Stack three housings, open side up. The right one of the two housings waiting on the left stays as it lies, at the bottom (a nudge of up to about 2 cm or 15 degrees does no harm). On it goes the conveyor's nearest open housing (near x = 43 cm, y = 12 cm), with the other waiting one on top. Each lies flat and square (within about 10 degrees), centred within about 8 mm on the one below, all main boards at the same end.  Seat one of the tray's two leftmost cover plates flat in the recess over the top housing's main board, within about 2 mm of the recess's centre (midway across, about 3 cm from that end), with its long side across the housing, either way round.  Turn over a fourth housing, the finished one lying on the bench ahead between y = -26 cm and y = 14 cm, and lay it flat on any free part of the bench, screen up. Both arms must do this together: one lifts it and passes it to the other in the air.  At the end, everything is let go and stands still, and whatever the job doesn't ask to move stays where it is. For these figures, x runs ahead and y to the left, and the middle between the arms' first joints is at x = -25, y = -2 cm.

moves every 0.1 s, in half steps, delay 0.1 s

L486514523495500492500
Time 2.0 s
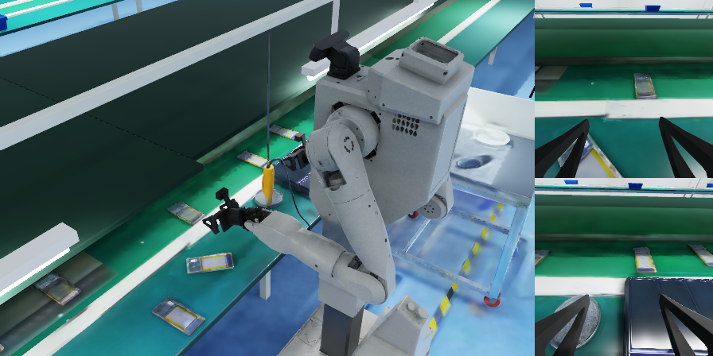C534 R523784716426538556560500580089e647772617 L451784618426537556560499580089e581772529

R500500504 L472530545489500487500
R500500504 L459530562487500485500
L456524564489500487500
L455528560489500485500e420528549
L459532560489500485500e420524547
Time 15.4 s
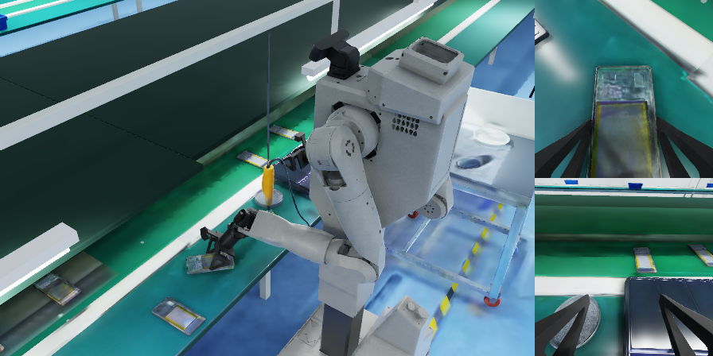C534 R523784716426538556560500580089e647772617 L449820596437577487481501598080e580776554

hold
hold
hold
hold
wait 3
L500500500500500500514
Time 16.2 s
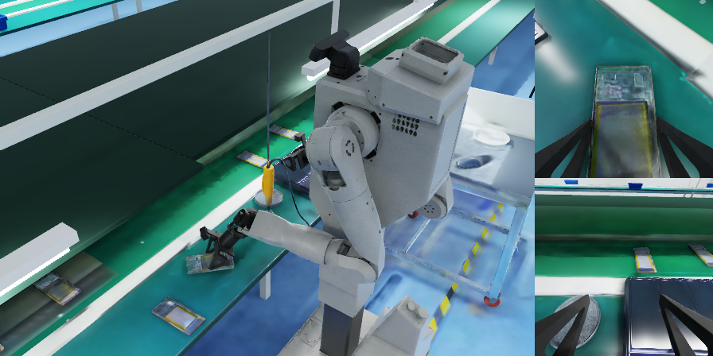C534 R523784716426538556560500580089e647772617 L448820597437577488481500598080e579777554

L500500500500500500511
L500500500500500500510
hold
hold
hold
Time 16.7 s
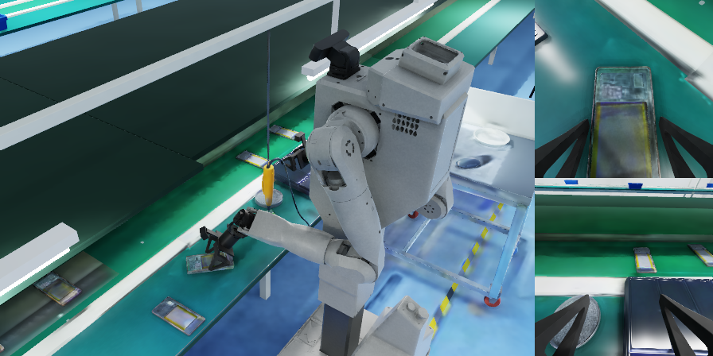C534 R523784716426538556560500580089e647772617 L448820597437577488481500598089e579777554

hold
L504480498
L506458497
L496448476500510502500
L488458453502518502500
L489476445498518500500
L483486427494518503500
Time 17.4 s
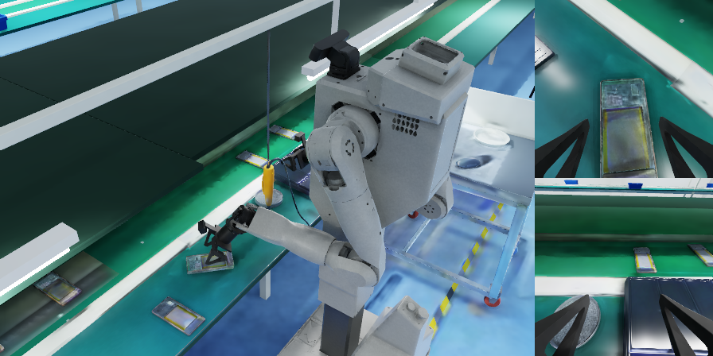C534 R523784716426538556560500580089e647772617 L446811592435576494489498599089e579776548

L483490439498524502500
L482490435498526502500
L478494416494524503500
L479496424496526502500
L484498429496526502500e457452353
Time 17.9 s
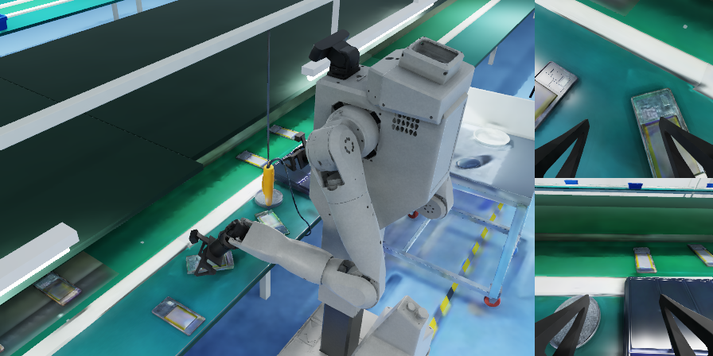C534 R523784716426538556560500580089e647772617 L441808577433574507509498600089e573773524

L481500425496526500500e448440348
L479502424498530500500e442426345
L476504416496532498500e443418351
L471508402494532499500e439408353
L473514402494534497500e437400361
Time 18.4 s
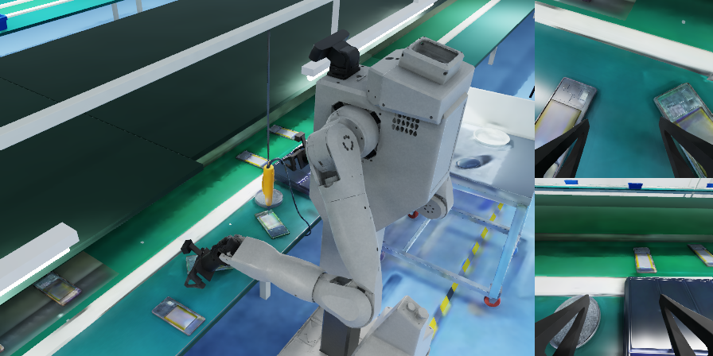C534 R523784716426538556560500580089e647772617 L437808564435573520528499596089e564762496

L476516406496534496500e441402379
L475518404494534497500e444406395
L478518412494530497500e453420418
L481518425494524497500e465442445
L490514453496514496500
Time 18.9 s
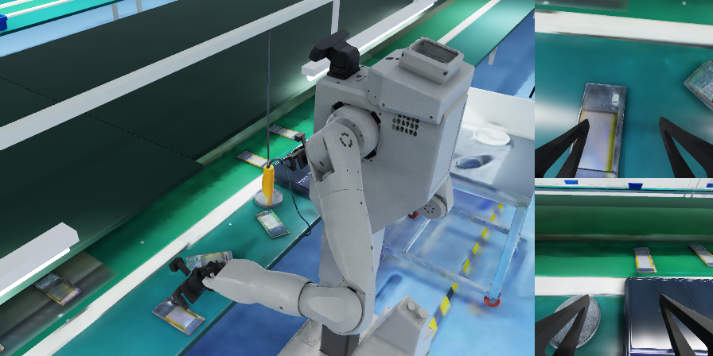C534 R523784716426538556560500580089e647772617 L431810546443575534550499586089e553745475

L493516468498510498500
L498518480500510498500
L496520474496508498500e505506506
L496516476496504500500e511518513
L497514490
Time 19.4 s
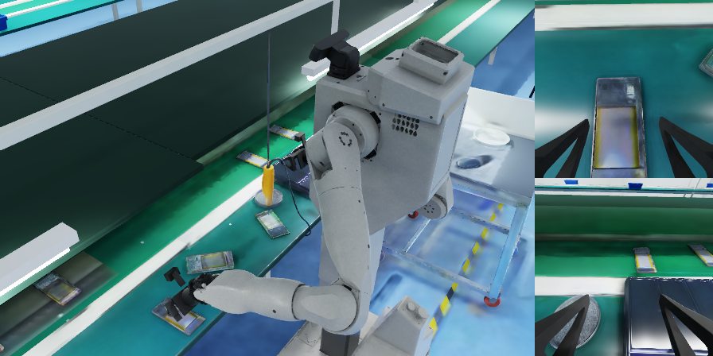C534 R523784716426538556560500580089e647772617 L429813539447576537559501581089e550740470

L502518498
L502520500
L500510500e514524523
L500508500e518528526
L502512500
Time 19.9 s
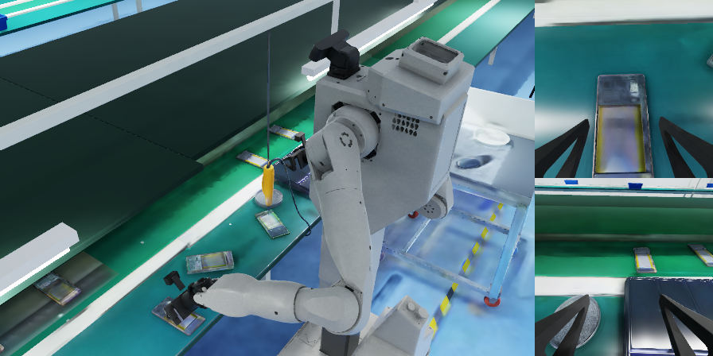C534 R523784716426538556560500580089e647772617 L429816538447576538559501581089e551743473

L502510498
L502506496
hold
hold
L500510498
L499516494
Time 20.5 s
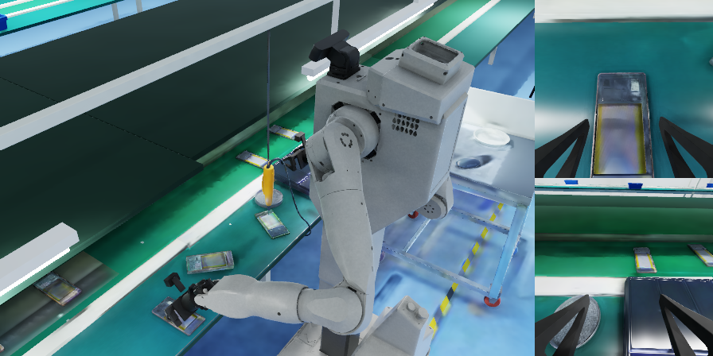C534 R523784716426538556560500580089e647772617 L429818538447576537558500581089e553746476

L501518494
L502514496e512518519
L500514500e512524523
L500512502
L502512500
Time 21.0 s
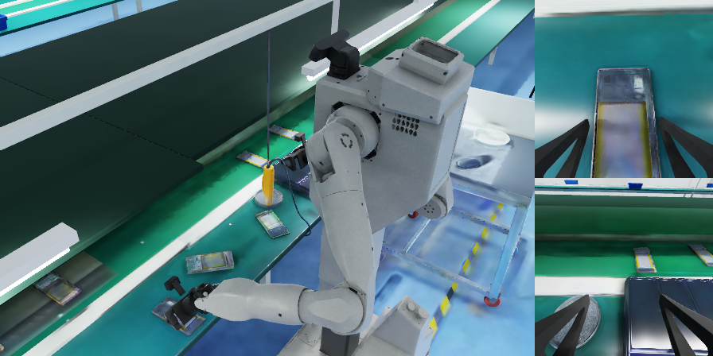C534 R523784716426538556560500580089e647772617 L429821537447576537558501581089e554748478

L502512500
L500508500500498498460
L500502502500500500460e505510510
L500502502500500500460e505508510
L500502502500498500460
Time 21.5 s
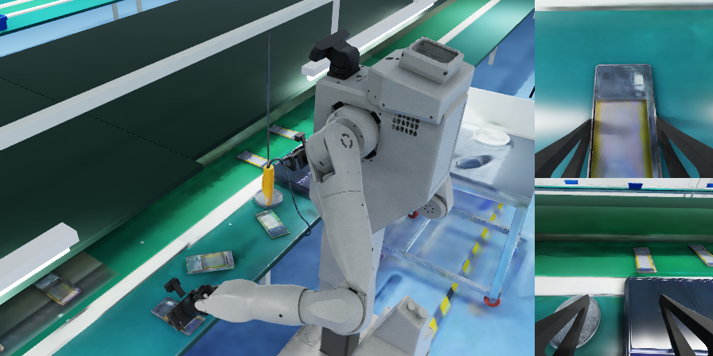C534 R523784716426538556560500580089e647772617 L429823537447576537558501581080e555750479

L500500500502498500460
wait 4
L500472502
L500444502
L505428530498496496490
L507430556495490494490
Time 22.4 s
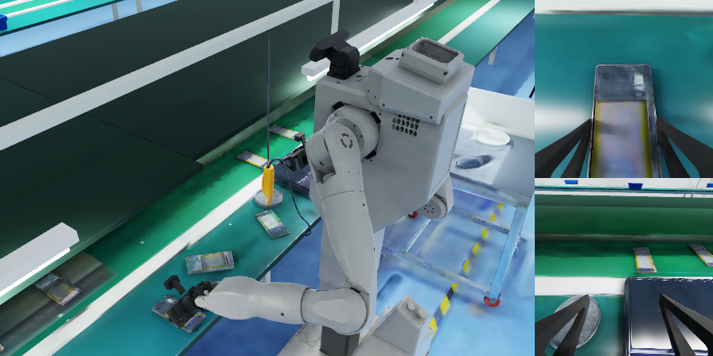C534 R523784716426538556560500580089e647772617 L429818537448578536556500583080e556751481

L511448579497488492490e504546550
L508462590499486494490
L505470584497484492490
L501476554500490496490e487526529
L505476554502492500490
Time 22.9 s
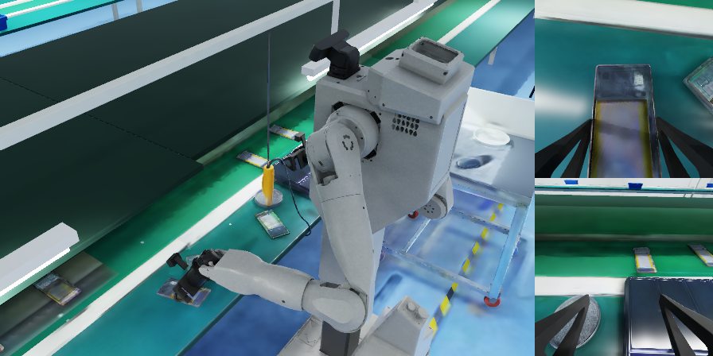C534 R523784716426538556560500580089e647772617 L433810553451584525545499589080e557760490

L509478551496488500490
L518480569496486498490e459496492
L513480557
L508478543501492506490
L517486539499484510490e516518527
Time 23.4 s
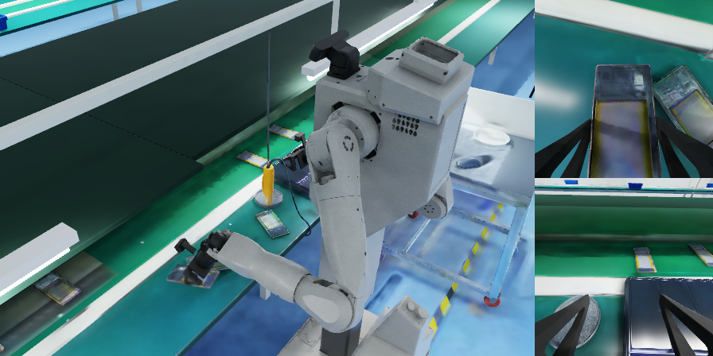C534 R523784716426538556560500580089e647772617 L438808566453586522538498592080e552760491

L540494567505482508490e525522536
L559500577509486507490
L542496544503482512490
L535498537505484512490e543512530
L529500532505490508490e527504516
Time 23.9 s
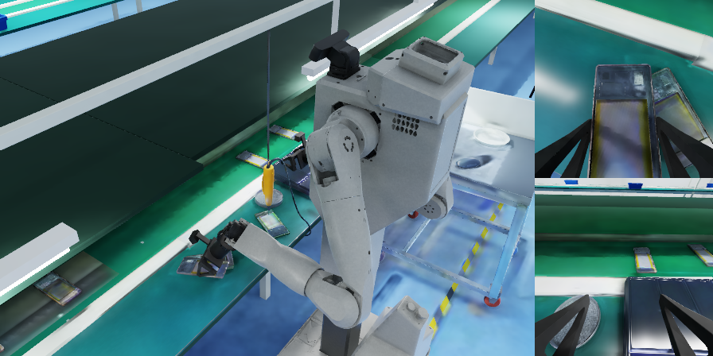C534 R523784716426538556560500580089e647772617 L447808577443581512522501598080e560766500

L522498520501492508490
L513494511499492510490
L518496517503494508490
L522500518502496504490e539508531
L511498507e537510533
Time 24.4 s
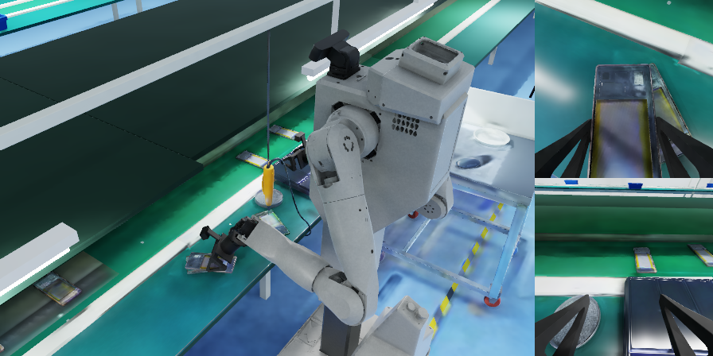C534 R523784716426538556560500580089e647772617 L452809583438578510517500599080e565767504

L507500505502496502490
L507504507
L502504502500498504490
L502506500e522504520
L500508500e522506524
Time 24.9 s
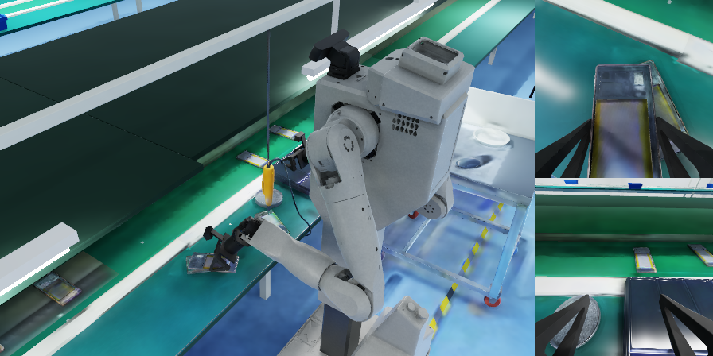C534 R523784716426538556560500580089e647772617 L454810584437577509514500599080e571768509

L502506500
hold
L498496496
L498496496
L498496496
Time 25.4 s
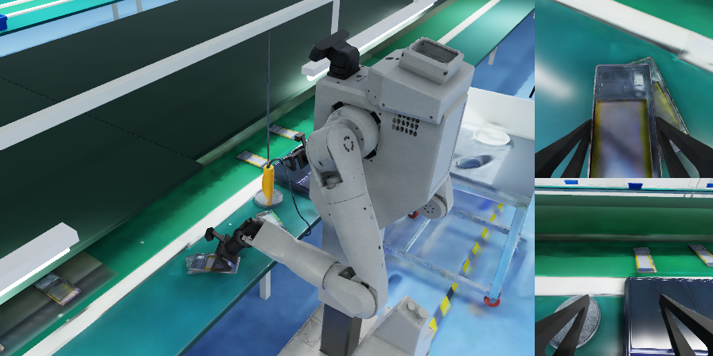C534 R523784716426538556560500580089e647772617 L455811585437577509514499599080e574769512

L498496498
hold
hold
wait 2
L493504513500490500490
L486508525500480500490
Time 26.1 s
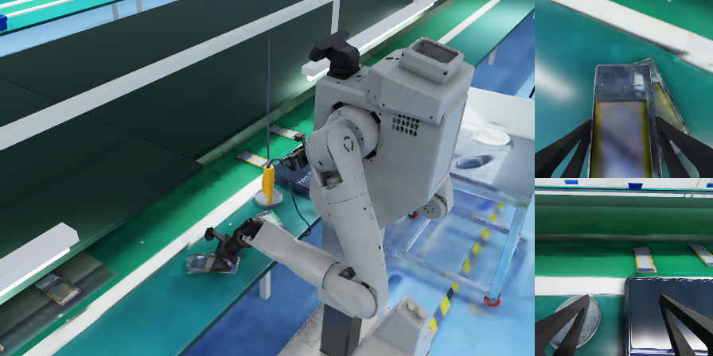C534 R523784716426538556560500580089e647772617 L455811584436577508513500599080e574769514

L481510540502474500490
L485510554506476499490e528534638
L482508546504476500490e531528642
L485512539502474500490e527520640
L491512537502480498490e518514607
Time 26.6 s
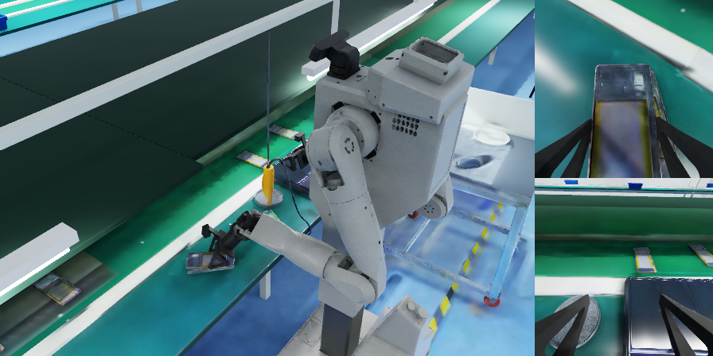C534 R523784716426538556560500580089e647772617 L450813590435576496495501600080e576775533

L493510537504484498490e508508588
L493508529504486498490
L491508517500488500490
L495510514500492500490
L499514510e507498530
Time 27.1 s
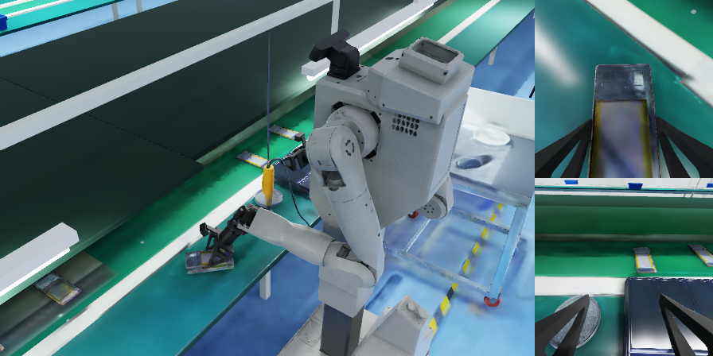C534 R523784716426538556560500580089e647772617 L449815595437577489484500599080e578777550

L501518508e510498527
L503512508
L503510508
L501510506
L500508504
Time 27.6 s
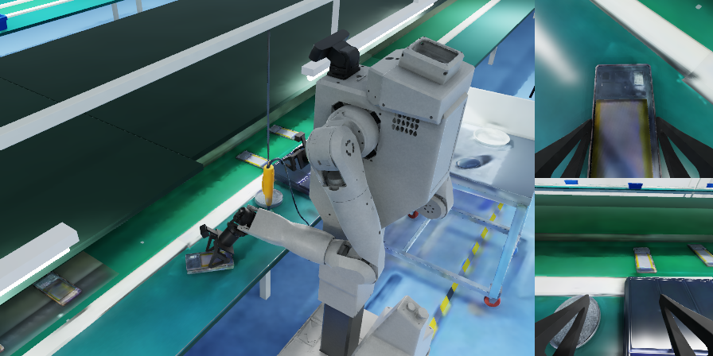C534 R523784716426538556560500580089e647772617 L448818596437577488482501598080e579777553

L500504504
L500504504
L500504504
L500502504
L498500504
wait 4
